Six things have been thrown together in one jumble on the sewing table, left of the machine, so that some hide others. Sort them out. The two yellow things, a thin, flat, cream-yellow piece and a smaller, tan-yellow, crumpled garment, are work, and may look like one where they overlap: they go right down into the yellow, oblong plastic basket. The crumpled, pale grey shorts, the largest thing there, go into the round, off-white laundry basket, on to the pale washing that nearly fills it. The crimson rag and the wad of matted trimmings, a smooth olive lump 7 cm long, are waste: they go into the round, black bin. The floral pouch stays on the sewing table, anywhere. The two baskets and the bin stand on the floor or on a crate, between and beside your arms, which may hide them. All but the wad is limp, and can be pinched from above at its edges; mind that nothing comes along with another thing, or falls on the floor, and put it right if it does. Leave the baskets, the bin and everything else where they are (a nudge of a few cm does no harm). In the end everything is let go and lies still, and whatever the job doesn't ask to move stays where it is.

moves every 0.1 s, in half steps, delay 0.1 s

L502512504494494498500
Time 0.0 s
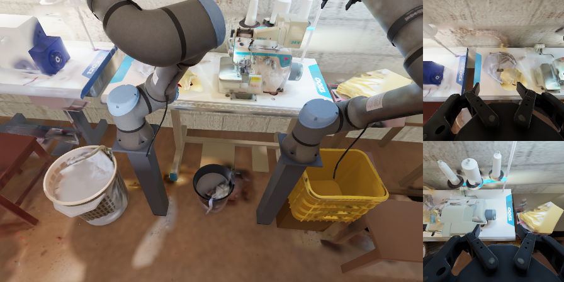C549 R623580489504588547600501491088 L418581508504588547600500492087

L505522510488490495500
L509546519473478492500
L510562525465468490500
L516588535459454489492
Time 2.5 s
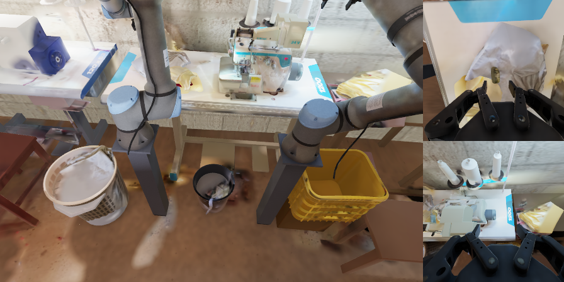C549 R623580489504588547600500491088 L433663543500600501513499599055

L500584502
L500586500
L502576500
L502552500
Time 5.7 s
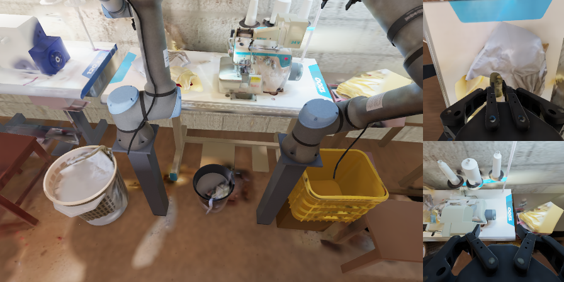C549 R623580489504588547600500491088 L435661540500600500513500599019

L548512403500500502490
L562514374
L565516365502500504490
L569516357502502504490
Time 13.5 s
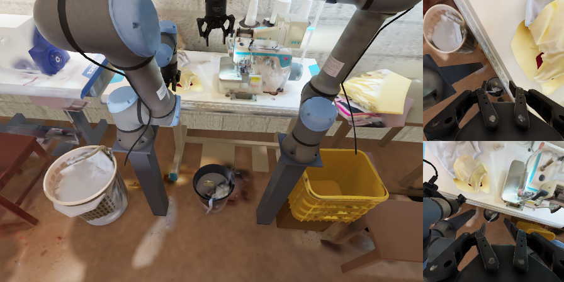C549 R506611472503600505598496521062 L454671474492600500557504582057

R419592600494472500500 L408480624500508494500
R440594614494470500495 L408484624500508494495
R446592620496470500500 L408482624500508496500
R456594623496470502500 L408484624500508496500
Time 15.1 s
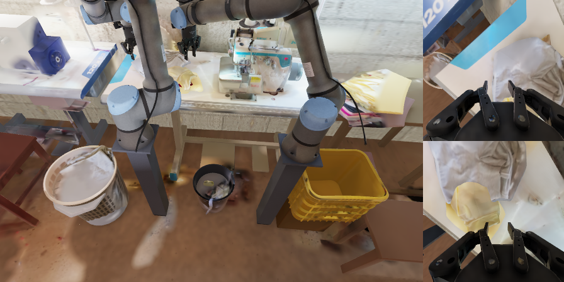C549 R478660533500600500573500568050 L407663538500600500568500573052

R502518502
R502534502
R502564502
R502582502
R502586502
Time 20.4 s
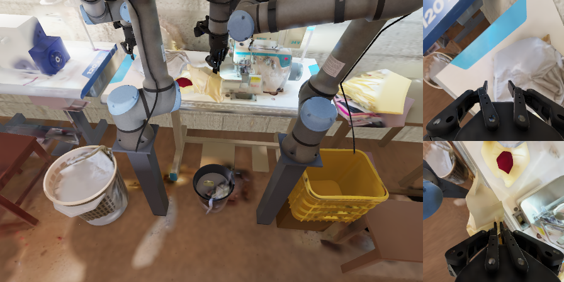C549 R513635460498600505561497579009 L407663538500600500568500573052

R644516440498490498492
R651516458498490498492
R652518468496492500492
R655520478496492500492
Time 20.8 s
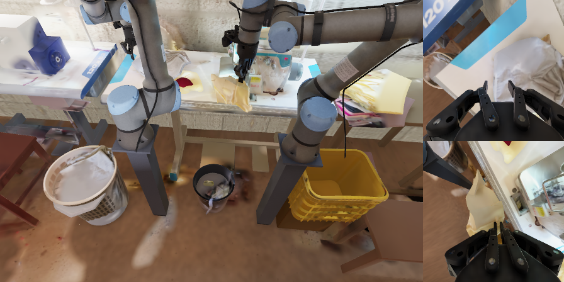C549 R540638450499600504556497583009 L407663538500600500568500573052

R655522484496492500492
R658522487496492502492
R658524491496494502492
R656524492496494502491
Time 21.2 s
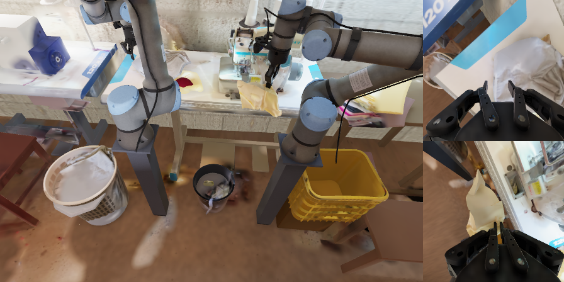C549 R569641447497600502551500586009 L407663538500600500568500573052

R656526492
R656530490498496502491
R656532488
R653536484500498502492
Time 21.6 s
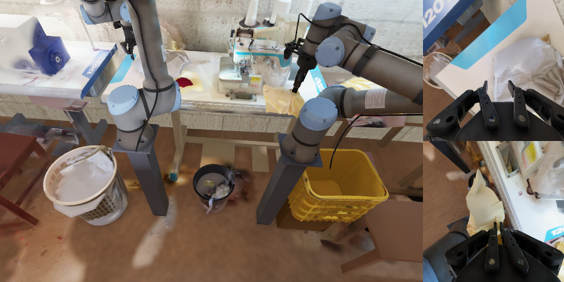C549 R598646445496600500549502587009 L407663538500600500568500573052

R651538482
R651544476502498500491
R648546472502498502491
R644552462504498502491
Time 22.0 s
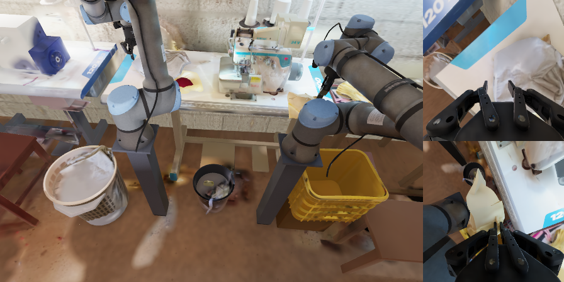C549 R630654441496600502547500588009 L407663538500600500568500573052

R641558454504500504492
R630570441506498502491
R622576434508496503491
R601590421510490503491
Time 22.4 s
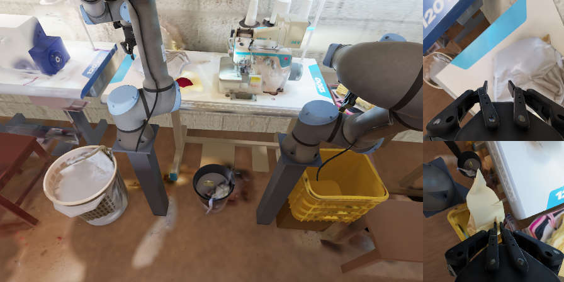C549 R652664434494600506547497588009 L407663538500600500568500573052

R590598414510488503491
R566612409510484503492
R554620412512484503492
R535632419514484503491
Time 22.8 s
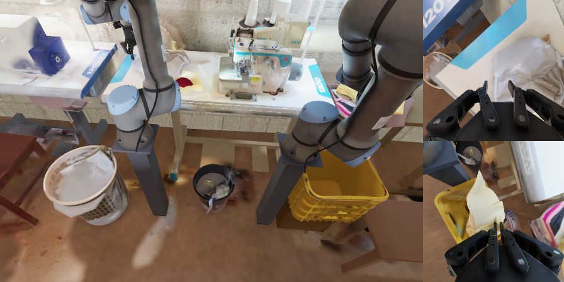C549 R668682418492599513539491592009 L407663538500600500568500573052

R525640426514484501492
R510646437514484501492
R504650444514486503492
R497646454514488503492
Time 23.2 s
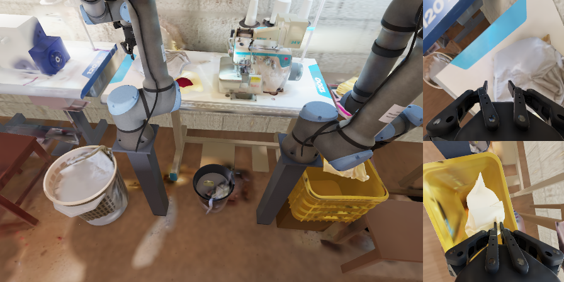C549 R673711404490597522528482594009 L407663538500600500568500573052

R495640462514488501492
R488628469514490501492
R484620473512492501492
R483608485512492501492
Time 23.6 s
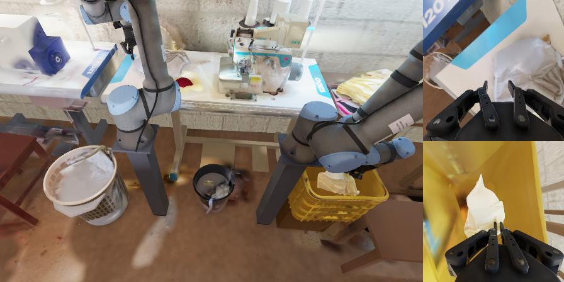C549 R672735398488595530522473594009 L407663538500600500568500573052

R484602495510492501492
R487590513510494501492
R490582527508496501492
R490574529508496499492
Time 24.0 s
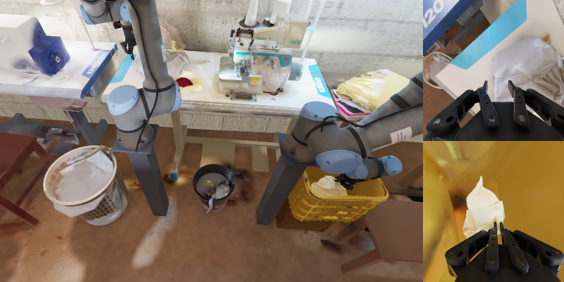C549 R670751399486593535518468593009 L407663538500600500568500573052

R490570525506494500492
R487566513506494500492
R486562507504496502492
R486554499504498502492
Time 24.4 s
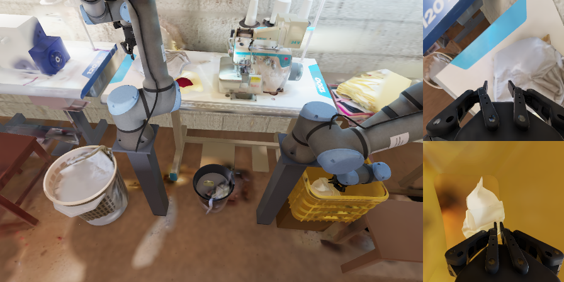C549 R668764403485591538515464592009 L407663538500600500568500573052

R488546497504498502492
R492526499502498500538
R494512498500498500538
R496502500500500500538
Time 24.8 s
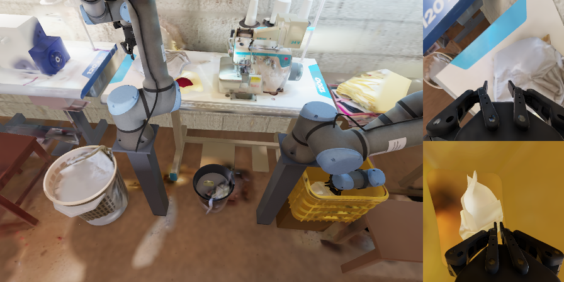C549 R667770403485591540514462592015 L407663538500600500568500573052

R494502498500500502526
R496502498500500502513
R496502498
hold
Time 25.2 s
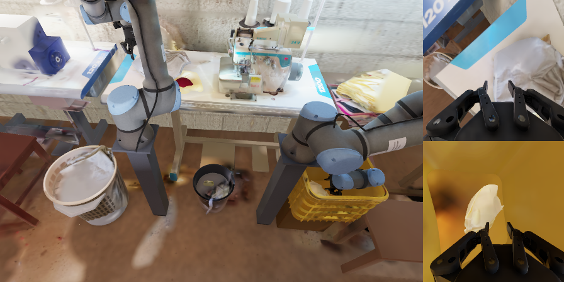C549 R666770403484591539514463592047 L407663538500600500568500573052

hold
hold
hold
R502484496 L502516502500502500500
R503466492 L502534502
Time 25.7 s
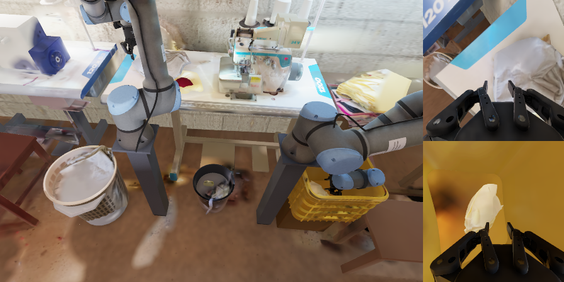C549 R667770403484591539514463592047 L407663538500600500568500573052

R509426483492500497500 L504566500
R511402479485500493500 L506584500500504500500
R519370481471500490500 L506586500
R525360486463500486500 L506576500
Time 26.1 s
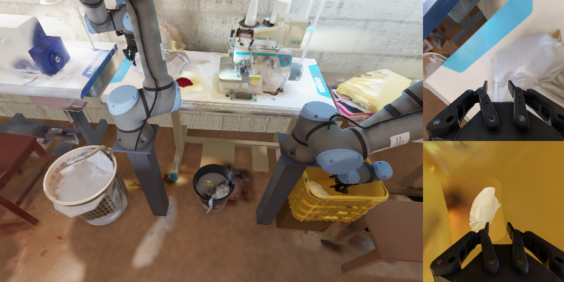C549 R668753399487594531513470595047 L407676539500600500569500572052

R530348496463500486500 L504552500
R530350502469500490500 L504536500
R529348508482498495540 L502518500500500498460
R525348510486498497540 L504510498500500498460
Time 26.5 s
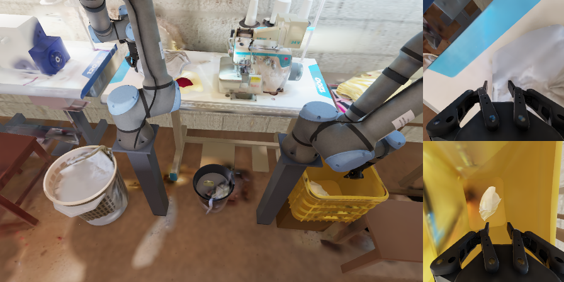C549 R673729399493599513512488599047 L407683539500600500570500572052

R511364511498500498540 L502506496498500498460
R499378512506500500527 L502502494496500500464
R489416509514500503514 L504504494496500500472
R486440507516500503500 L506506494496500500478
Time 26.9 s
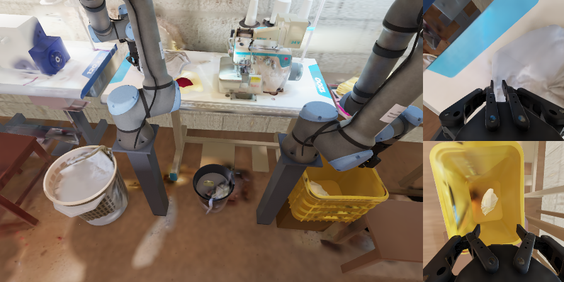C549 R675705401493599512511489599087 L408682540500600501570499572022

R490476505510500501500 L508500495498500500479
R496488502 L506500496498500500480
L506502496498502498480
L504502496500502498480
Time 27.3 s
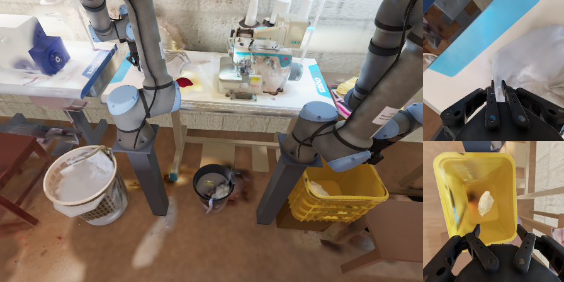C549 R673700401493598517512484598088 L408682539500600500569500572019

L504504498
L504504498
L504502498
L502502498
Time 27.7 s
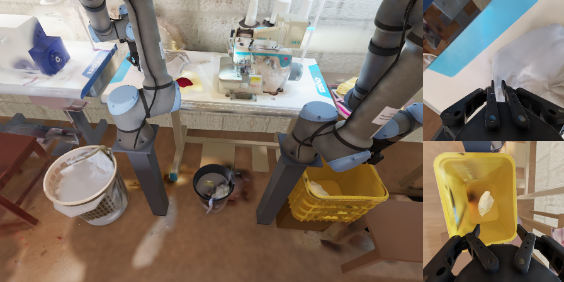C549 R673699401492598517511484598088 L408682539500600501570499571019

L502502498
L502504498
L504504498
L504502498
L502502498
L502496498498500500531
L502488498498500500531
L502488498498500500531
L502492500500500500522
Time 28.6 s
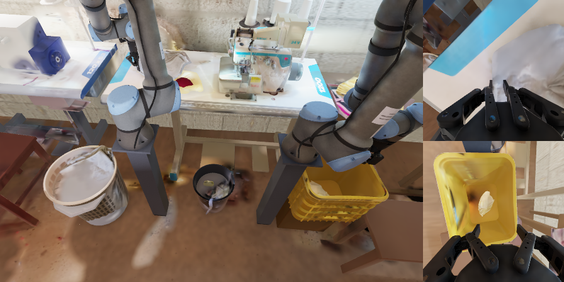C549 R673699401492598517511484598088 L408681539500600500570500572041

L502508498500500500509
L500518496
L500518496498500500460
L500510496498500500460
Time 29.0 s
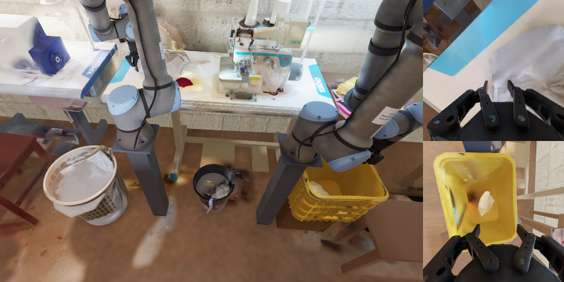C549 R673699401492598517511484598088 L408682539500600500570500572050

L500502498498500500460
L502504496498500500466
L502504498498500498477
L504504498500500498480
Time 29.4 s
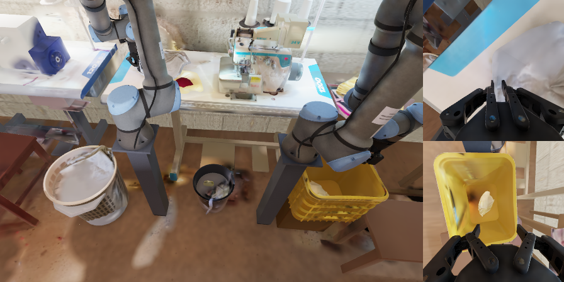C549 R673699401492598517511484598088 L408682539500600499570501572019

L504504498500500498481
L504504498500500500482
L504504498498500500482
L504504498498500500482
